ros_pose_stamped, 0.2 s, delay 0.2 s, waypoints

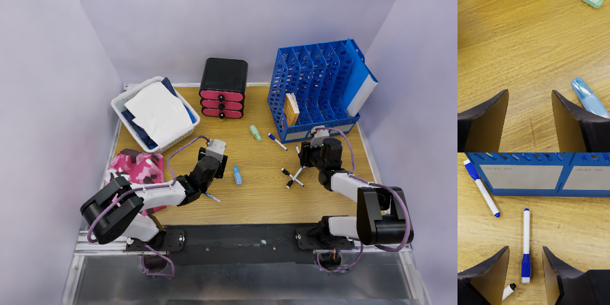R 328 -275 63, 83 16 -53, 19 -98 0, 39. L 286 90 91, 87 -28 -41, -34 -94 -8, 52. Camera -170 42 962, 49 0 -87, -1 -100 0
right_pose: {position: {x: 0.3281, y: -0.2746, z: 0.0627}, orientation: {x: -0.871, y: -0.080, z: -0.482, w: 0.047}}
right_gripper: {position: 0.0390}
left_pose: {position: {x: 0.2857, y: 0.0901, z: 0.0913}, orientation: {x: 0.823, y: -0.163, z: 0.540, w: 0.061}}
left_gripper: {position: 0.0520}

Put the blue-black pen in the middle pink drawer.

right_pose: {position: {x: 0.3287, y: -0.2745, z: 0.0629}, orientation: {x: -0.871, y: -0.082, z: -0.482, w: 0.048}}
right_gripper: {position: 0.0380}
left_pose: {position: {x: 0.2630, y: 0.0913, z: 0.0918}, orientation: {x: 0.781, y: -0.344, z: 0.500, w: 0.146}}
left_gripper: {position: 0.0498}
